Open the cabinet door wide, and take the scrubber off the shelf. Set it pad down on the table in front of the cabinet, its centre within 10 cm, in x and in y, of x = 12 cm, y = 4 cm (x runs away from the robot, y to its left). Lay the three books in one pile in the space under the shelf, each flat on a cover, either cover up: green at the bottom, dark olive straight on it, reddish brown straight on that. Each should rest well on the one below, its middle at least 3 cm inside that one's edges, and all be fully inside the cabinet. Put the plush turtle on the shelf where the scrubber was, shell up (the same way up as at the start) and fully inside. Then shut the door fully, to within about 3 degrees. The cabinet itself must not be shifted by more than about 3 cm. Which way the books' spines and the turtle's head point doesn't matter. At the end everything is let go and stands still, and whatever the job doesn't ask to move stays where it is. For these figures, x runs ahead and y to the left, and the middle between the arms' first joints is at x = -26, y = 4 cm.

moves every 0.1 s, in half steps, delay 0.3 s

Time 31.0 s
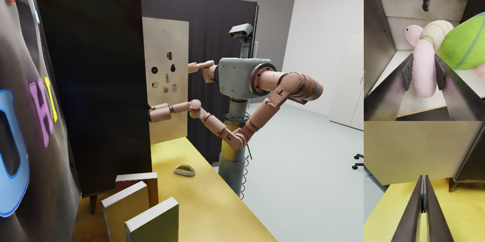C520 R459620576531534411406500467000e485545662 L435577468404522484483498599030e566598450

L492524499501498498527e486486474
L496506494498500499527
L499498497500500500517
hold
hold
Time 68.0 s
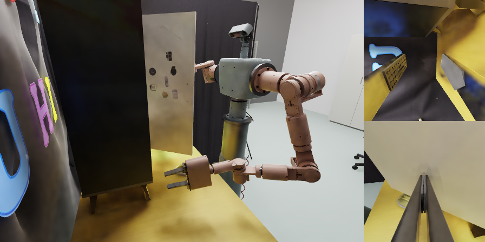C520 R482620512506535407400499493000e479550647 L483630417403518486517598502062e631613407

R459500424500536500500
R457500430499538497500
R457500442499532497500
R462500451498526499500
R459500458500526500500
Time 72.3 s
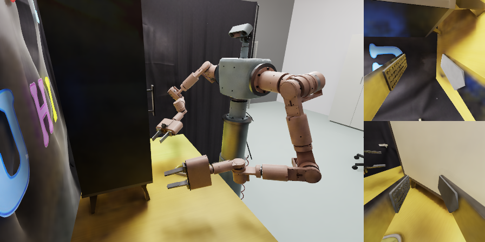C520 R463621499451527417414500551050e497588637 L483630417402518487517598503062e630612405

hold
hold
hold
hold
hold
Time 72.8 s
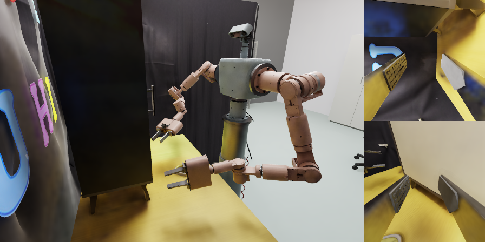C520 R463621499451527417414500551050e497588637 L483630417402518487517598503062e630612405

done
